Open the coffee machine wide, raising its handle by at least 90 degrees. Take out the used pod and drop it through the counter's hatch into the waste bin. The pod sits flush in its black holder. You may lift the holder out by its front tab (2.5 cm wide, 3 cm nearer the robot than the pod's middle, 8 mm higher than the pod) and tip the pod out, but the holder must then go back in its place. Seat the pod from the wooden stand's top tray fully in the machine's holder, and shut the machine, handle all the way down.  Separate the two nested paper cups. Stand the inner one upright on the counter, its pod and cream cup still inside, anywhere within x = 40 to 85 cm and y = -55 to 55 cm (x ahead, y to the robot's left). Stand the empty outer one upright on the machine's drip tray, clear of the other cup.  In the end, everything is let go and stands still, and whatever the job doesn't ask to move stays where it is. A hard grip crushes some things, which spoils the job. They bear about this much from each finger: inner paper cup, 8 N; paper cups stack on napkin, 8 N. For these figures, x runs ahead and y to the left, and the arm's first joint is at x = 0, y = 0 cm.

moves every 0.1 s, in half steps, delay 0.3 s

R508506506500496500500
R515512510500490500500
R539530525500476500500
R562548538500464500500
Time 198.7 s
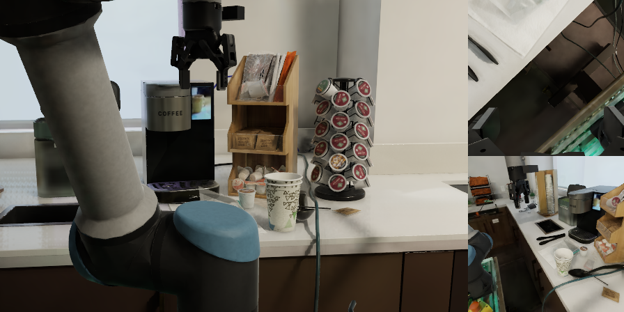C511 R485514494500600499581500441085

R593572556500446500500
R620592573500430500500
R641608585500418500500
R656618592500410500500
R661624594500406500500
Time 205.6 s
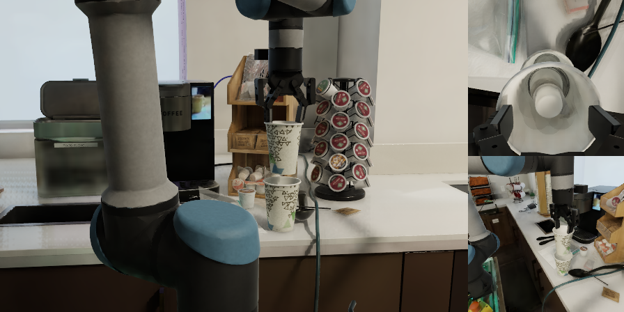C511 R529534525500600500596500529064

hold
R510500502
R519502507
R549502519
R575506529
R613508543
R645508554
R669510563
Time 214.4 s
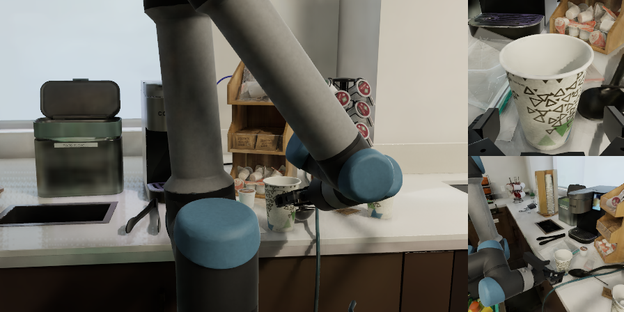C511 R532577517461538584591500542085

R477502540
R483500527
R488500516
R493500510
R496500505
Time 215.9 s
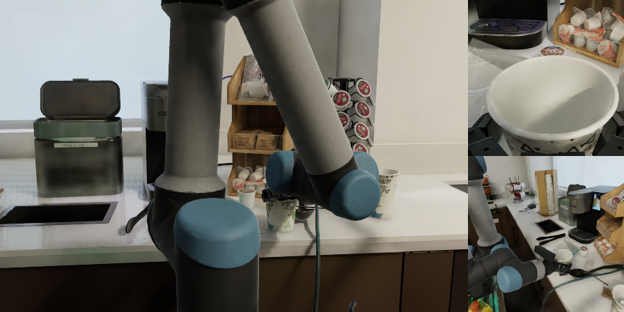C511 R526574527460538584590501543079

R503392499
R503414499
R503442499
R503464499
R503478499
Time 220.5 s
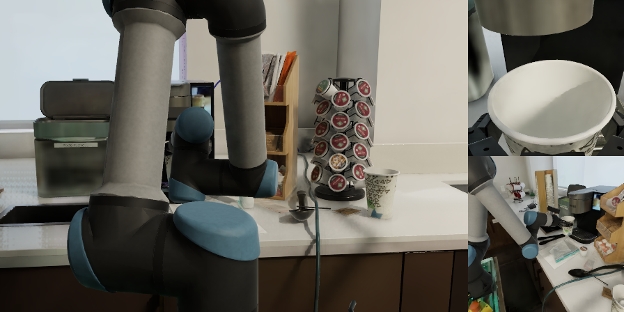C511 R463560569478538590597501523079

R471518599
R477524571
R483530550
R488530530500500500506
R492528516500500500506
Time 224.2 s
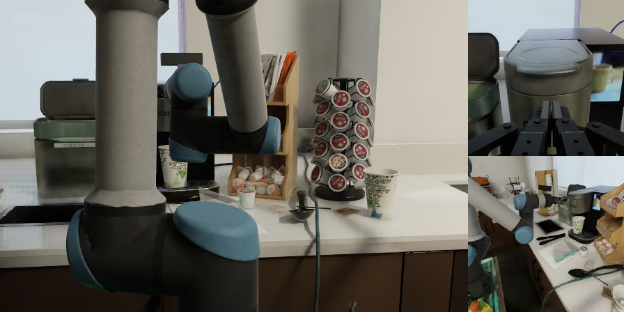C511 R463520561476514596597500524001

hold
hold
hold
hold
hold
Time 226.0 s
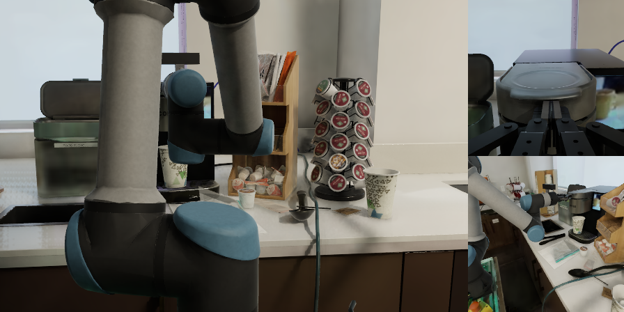C511 R461514571478509597598500522001

R484392539449498487499
R482394547459498489499
R480400557469498492499
R477406567474498494499
R475412577480500495499
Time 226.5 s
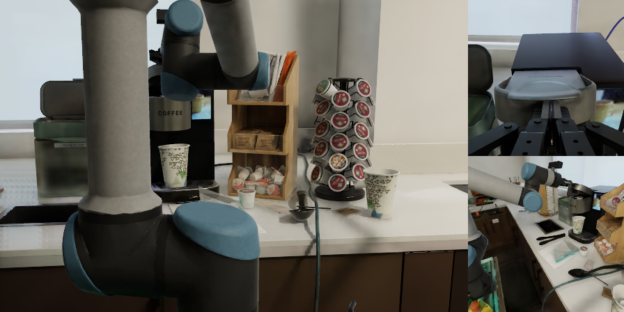C511 R460499576479538590598500522001

R472420586482500496499
R470432594482500496499
R470442601482500496499
R469456607482498496499
R467466611482498496499
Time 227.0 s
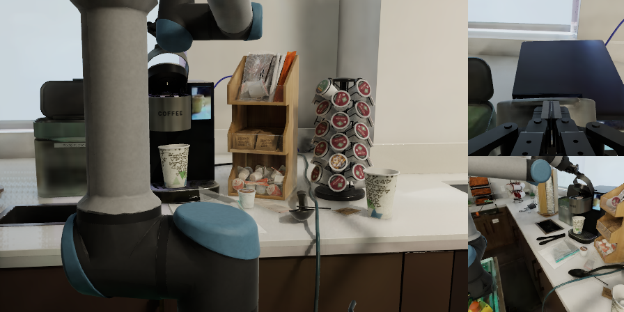C511 R457485587481549585598500522001

R468480613482498496499
R467492615482498496499
R468502609484500497499
R470512601486500498499
R475512575490500498499
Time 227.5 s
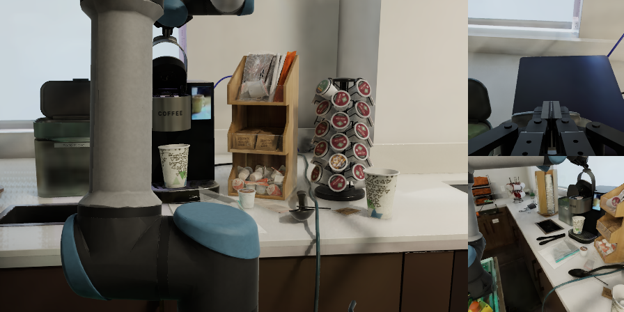C511 R453479603482557580597500522001

R481512549494500499499
R487510527
R489508515
R492506507
R491506505
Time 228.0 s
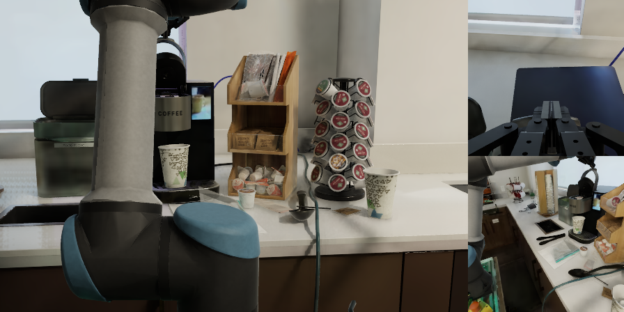C511 R451480615483561577598500522001

R492506503
R495504502
R497502501
R500502500
hold
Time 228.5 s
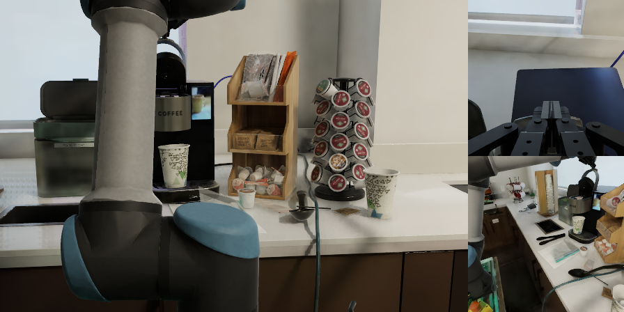C511 R450480616482561577598500522001

hold
R504490487
R508480475
R516474439
R524466407
R534486363
R543506330
R547540318503500499539
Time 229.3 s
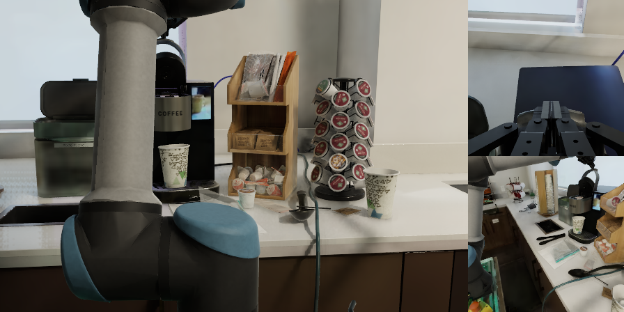C511 R450479612482562577597501522001

R546568316504500500539
R541604340511500501539
R535634362514500502539
R527644391516500503528
R523646414516500503513
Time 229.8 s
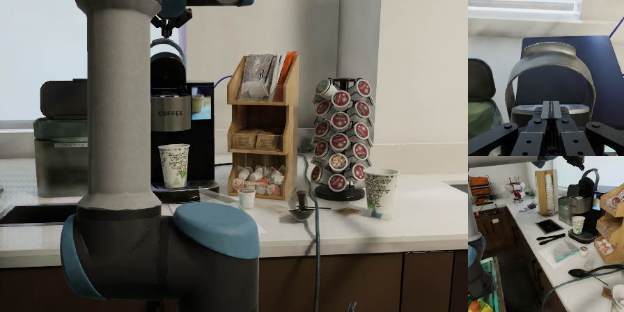C511 R456484587482561577597500523012

R518620435514500502500
R513594453513500502500
R510560469508500502500
R509534482
R507516490
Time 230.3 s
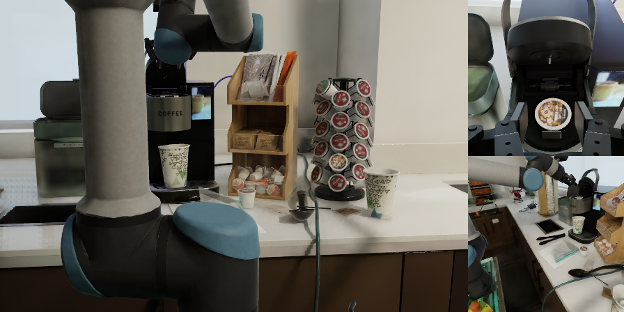C511 R459505574481555581597500523040

R505504494
R504500495
R504496497
R504496497
R503496499
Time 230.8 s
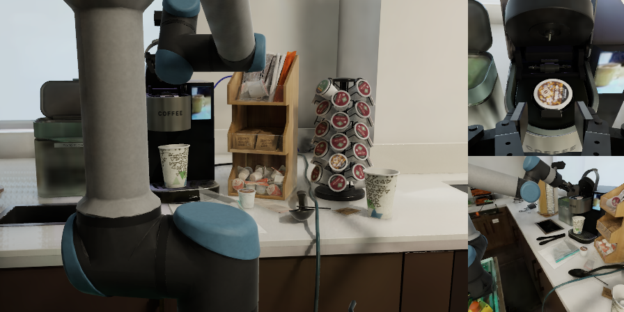C511 R459509572480554582597501523040

hold
hold
hold
hold
R497508507
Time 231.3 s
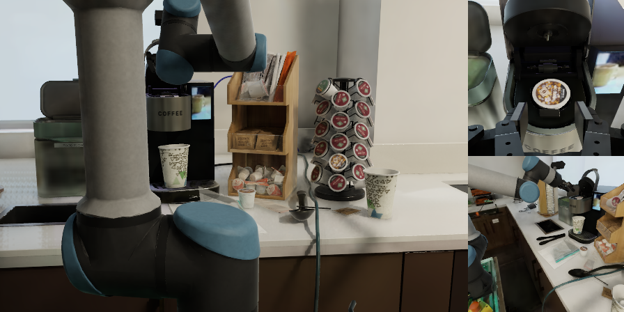C511 R460509571481553582597500523040

R495516515
R491536533
R487554547
R485558550
R483558550
R486548542
R487540536
R491526524
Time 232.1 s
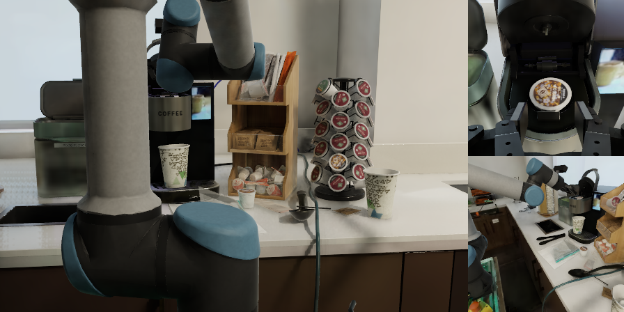C511 R459515577481553582597500523040

R492518516
R493510510
R495506506
R496504505500500500460
R496502503500500500460
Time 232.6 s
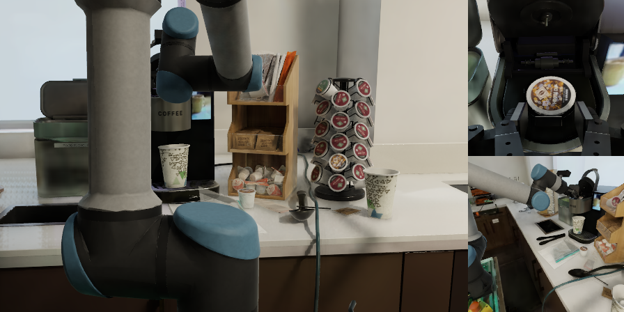C511 R458519581481553582597500523040

R496502503500500500460
hold
R498500499500500500471
R498500499500500500478
R498502499500498500478
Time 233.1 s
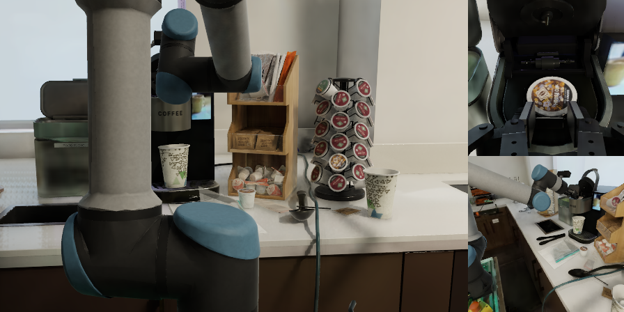C511 R457520581481553582597500523022

R498502499500498500478
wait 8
R501494498
R501484498
R501460498
R501436498
R499412497
R499394497
R501404498
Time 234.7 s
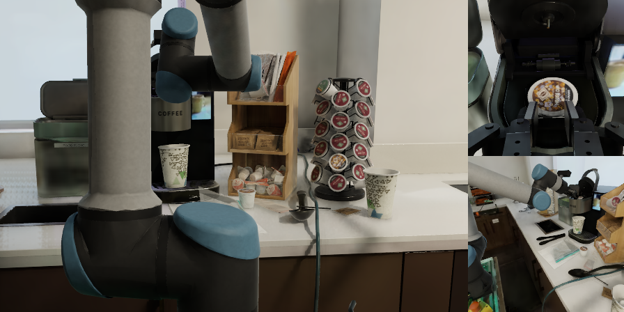C511 R457518581480554582597500523022

R501418498
R502442496
R502462496
R502476496
R502484496
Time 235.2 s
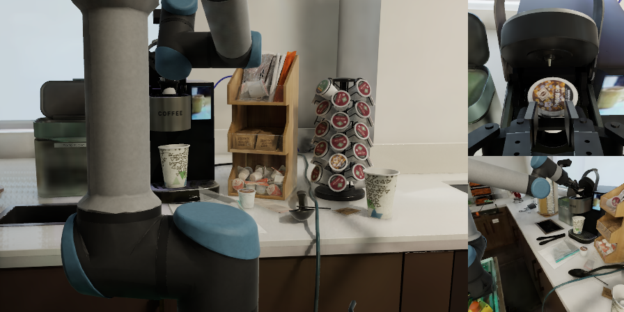C511 R457505581480554582597500523022

R502488496
R502492496
R501494498
hold
hold
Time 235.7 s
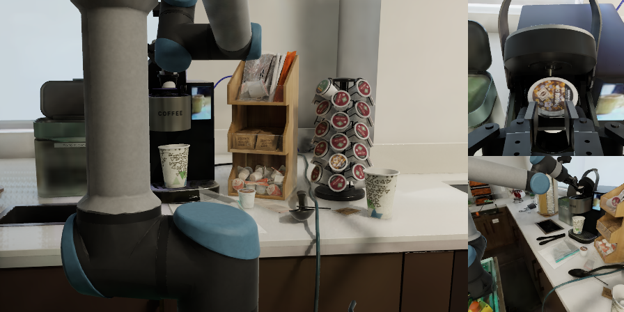C511 R457503581480553582597500523022

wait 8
R503504488
R507502477
R516502439
R522500407
R513510380503498495490
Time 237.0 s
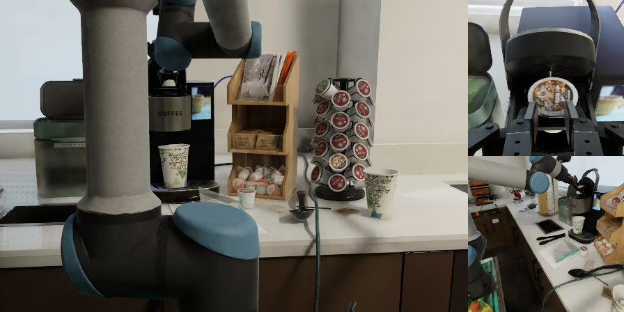C511 R457502581480553582597500523022

R499520362506494492490
R455552376512484479490
R414578392519476469490
R371606417527466457490
R342626431532462451490
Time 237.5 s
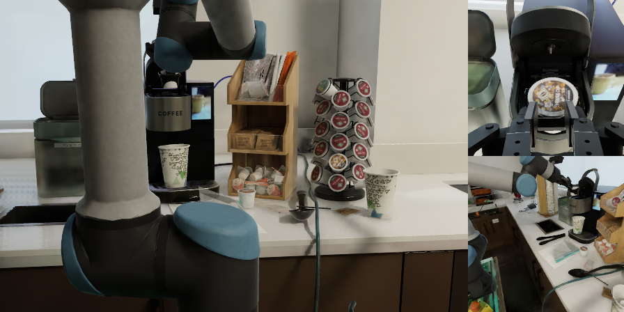C511 R459504566480552583597497525022

R323638440535458446490
R311646445536456444490
R307648445536454442490
R306650447536454442490
R313646451539454437490
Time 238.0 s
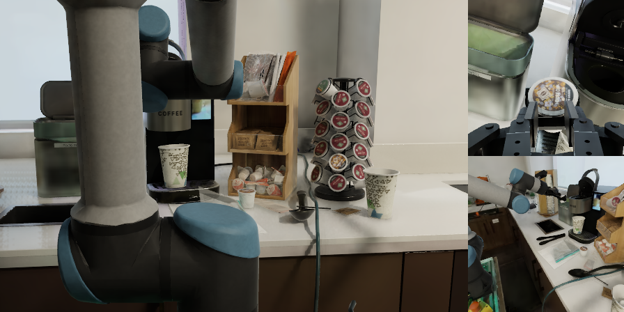C511 R438520555477545586587470539022

R321642452539452432490
R360616464545450411490
R395592474551448389490
R429568486558446370490
R453552497564446357490
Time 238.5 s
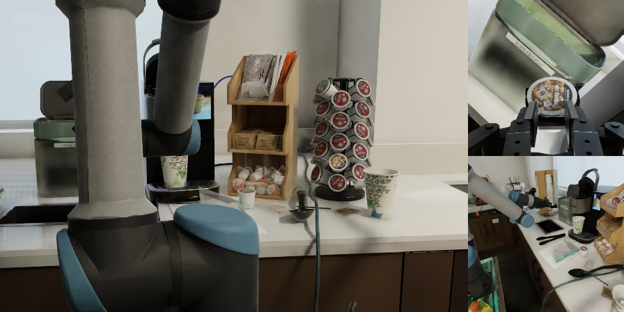C511 R411542549469536588561437548022

R466542502564446351490
R471536504566446348490
R476532504562450357490
R478528505560452365490
R480524504551458383490
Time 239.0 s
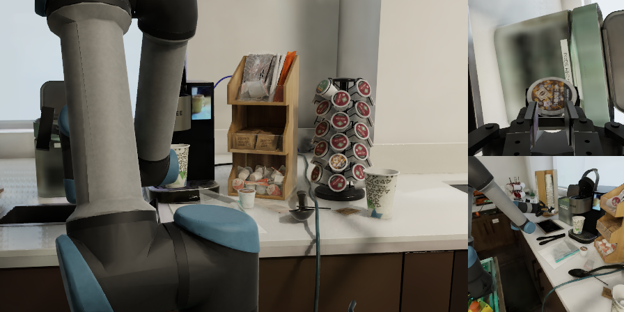C511 R402551548468531589491405529022

R483520503543464401490
R486516502533474425490
R488512501524480445490
R491508500515488465490
R492504498509492480490
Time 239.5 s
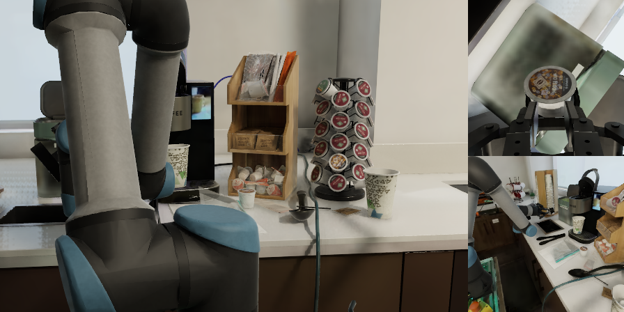C511 R400554549466527590432426496022

R493502497505496489490
R495502497503496495490
R495502497
R495502497
R495502497
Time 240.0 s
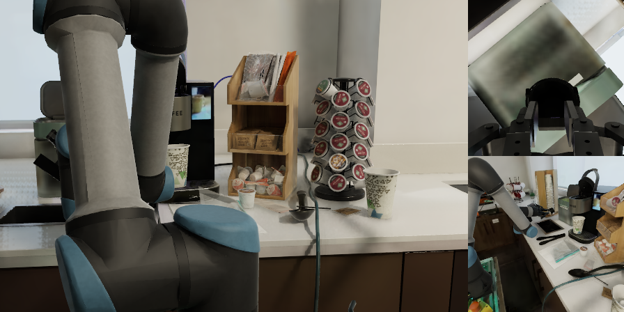C511 R400555549466526590423438489022

hold
hold
hold
hold
R506494501497504507490
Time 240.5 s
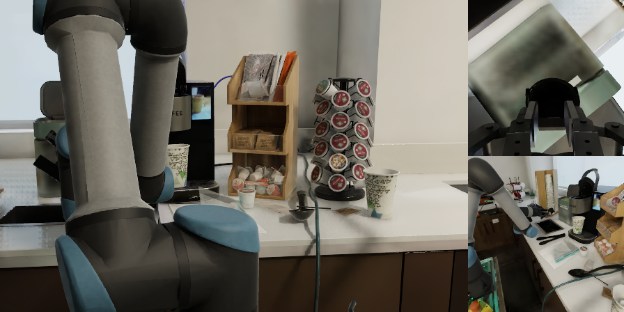C511 R399555549465526590422438487022

R513488502494506513490
R530474503489514528490
R546460506484522543490
R574438508474534568490
R594420512468544586490
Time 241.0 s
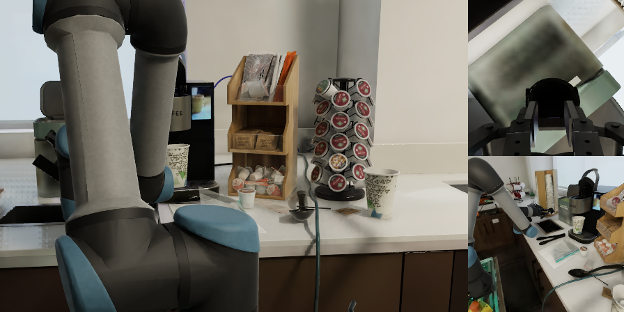C511 R399555549465526590424436489022

R619400515458556611490
R636384516452566628490
R650372516446572641490
R659366516445576649490
R663362516443578652490
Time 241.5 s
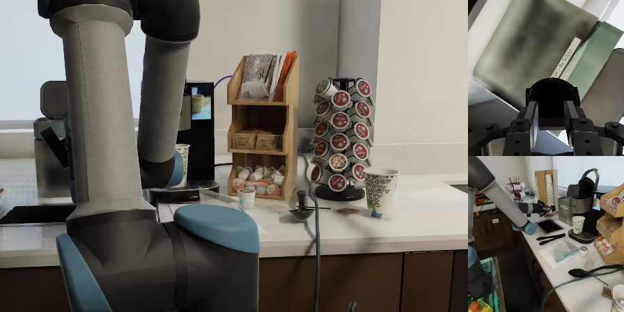C511 R411544551472528592457411514022

R664362514441580656490
R664360514441580656490
R664358514440580658490
R655364519444578650490
R646370523447574643490
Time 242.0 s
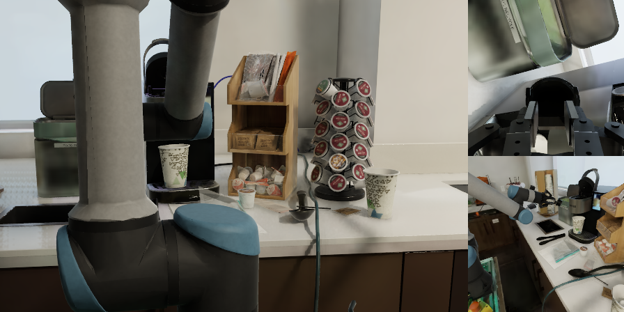C511 R434524554483539590541419543022

R617392547457562619490
R591414570466550595490
R555442604477534562490
R527466628486520538490
R509492630492512521490
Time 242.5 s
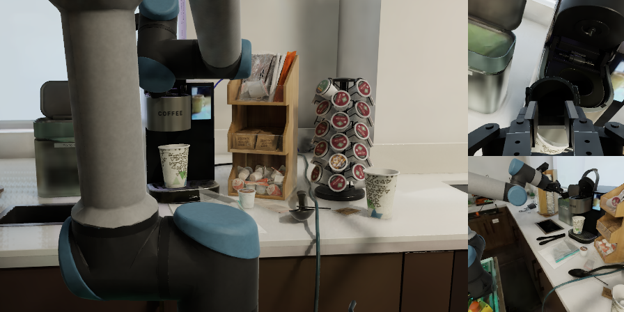C511 R455506559482551584594482531022

R500512626495506511490
R497534594496504505490
R497550563
R499562539489500499490
R500568524482500496490
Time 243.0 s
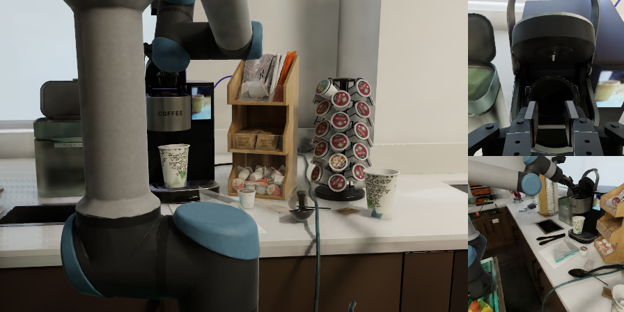C511 R457503577481553582597500523022

R500564518477500493490
R500560513475500492490
R500548509480500495490
R500538504487500496490
R501528503492500498490
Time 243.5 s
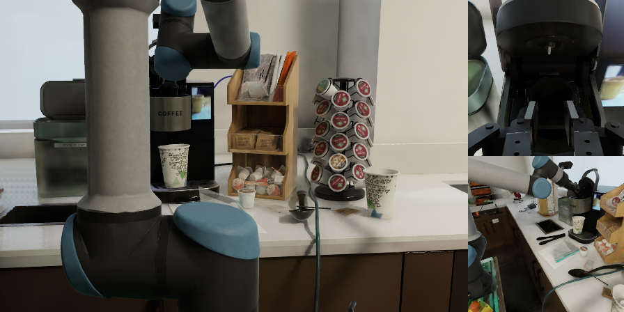C511 R457513582481560578597500523022

R502520501
R503516499
R502514496
R502512496
R503514495
